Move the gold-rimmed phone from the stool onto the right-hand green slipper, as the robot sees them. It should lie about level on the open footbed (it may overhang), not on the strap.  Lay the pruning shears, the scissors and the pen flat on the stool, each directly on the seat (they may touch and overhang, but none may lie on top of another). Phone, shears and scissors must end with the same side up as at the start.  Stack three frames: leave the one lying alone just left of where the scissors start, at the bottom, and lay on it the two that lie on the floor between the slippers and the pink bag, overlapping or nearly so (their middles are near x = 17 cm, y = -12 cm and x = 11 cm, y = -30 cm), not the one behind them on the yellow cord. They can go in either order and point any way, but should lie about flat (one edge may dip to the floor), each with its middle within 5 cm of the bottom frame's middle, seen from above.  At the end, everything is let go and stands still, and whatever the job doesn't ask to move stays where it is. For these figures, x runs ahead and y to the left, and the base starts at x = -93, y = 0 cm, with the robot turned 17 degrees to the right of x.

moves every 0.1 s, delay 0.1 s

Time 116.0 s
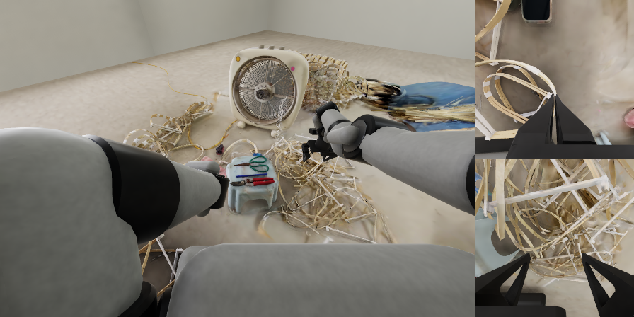C546 R586639383500600508600500503089e563551312 L409650323485599494532511594002e483574302

L502508473499488501498
L502510473500486501498
L502511473500487500498
L500517482499494500498
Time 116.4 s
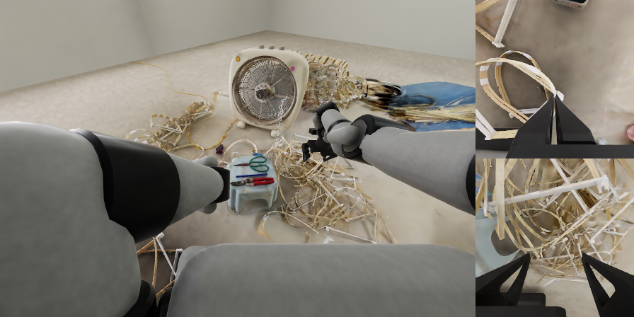C546 R586639383500600508600500503089e563551312 L410655311487599491514511598002e484572302

L498519491e494501499
L500521493499499500498e493500500
L501513493
L498509497
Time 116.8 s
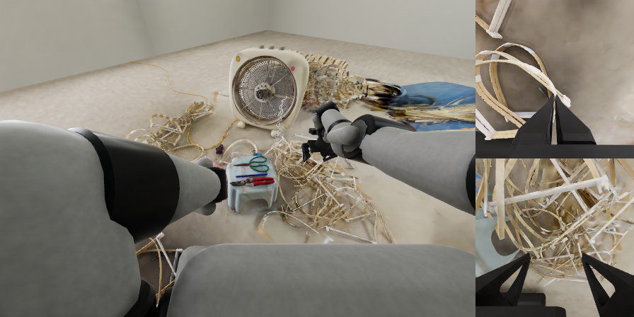C546 R586639383500600508600500503089e563551312 L411662307487599490511511599002e483572302

L497510497
L500512497
L499511495
L499509495
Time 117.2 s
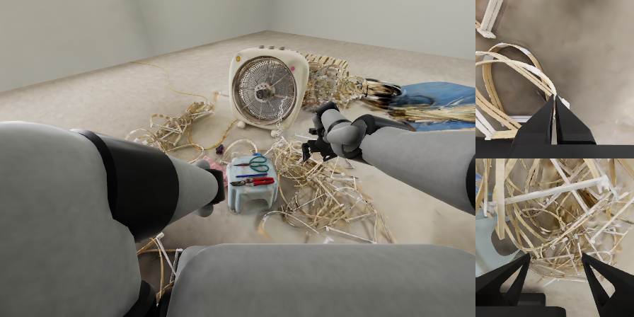C546 R586639383500600508600500503089e563551312 L410666308487599491511510599002e481573301

L499508495e494498501
L499508495e494497502
L499507498
L498504499
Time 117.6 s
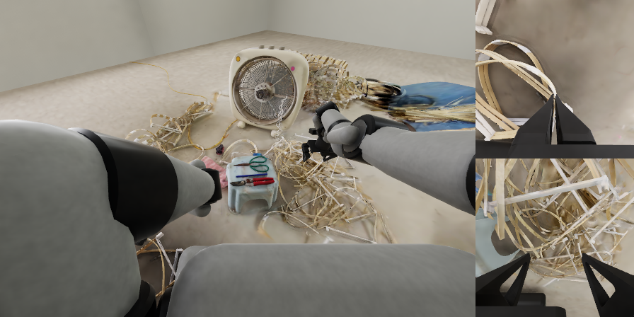C546 R586639383500600508600500503089e563551312 L410669307487599490510512599002e480573301

L498502499
L498501499
L498501499
L498501498
L498501498
L498501499
L498501499
hold
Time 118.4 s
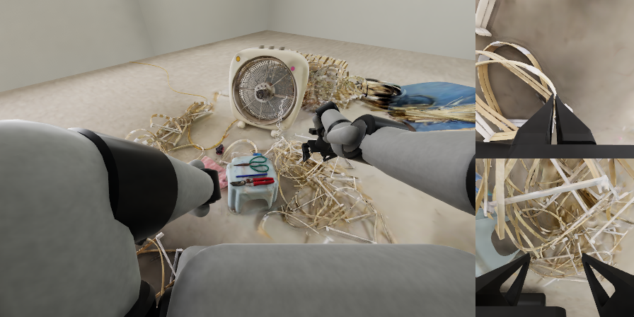C546 R586639383500600508600500503089e563551312 L410670307487599490511512599002e479573301

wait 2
L500501499500500500523
L500501499500500500523
L501501500500500500518
hold
